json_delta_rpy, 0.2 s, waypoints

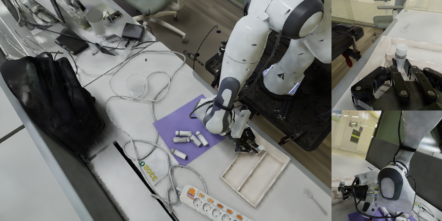R 349 142 44, -30 88 -37, 95 33 1, 22. Camera 835 95 983, -29 -35 -89, -75 66 -1

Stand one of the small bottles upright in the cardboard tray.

{"arm": {"position": {"x": -0.9, "y": -5.9, "z": -5.0}, "rotation": {"roll": -0.4, "pitch": 0.5, "yaw": 0.4}, "grip": 0.00}}
